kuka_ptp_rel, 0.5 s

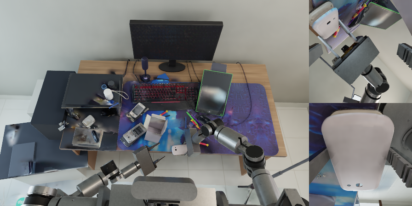R joints 154 -91 -17 35 -76 52 114, 407 -138 28, -3 27 -96, -99 -13 -1, 61. L joints -83 -95 135 -72 -147 12 21, 368 10 101, 61 -78 -15, 63 36 69, 78. Camera -44 12 1402, 48 3 -87, 4 -100 -1

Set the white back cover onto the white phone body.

R: PTP_REL {A1 -0.13, A2 -0.05, A3 0.51, A4 -0.10, A5 -0.49, A6 0.14, A7 0.03}
R: GRIP(57.6)
